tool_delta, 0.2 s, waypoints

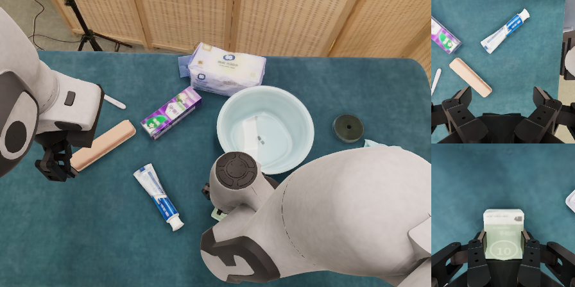R 43 821 155, 0 100 0, 87 0 -49, 43. L -243 545 208, -1 100 -2, -8 -3 -100, 85. Camera 848, 2 93 38, 100 -2 0

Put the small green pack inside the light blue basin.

R501500455500500500460
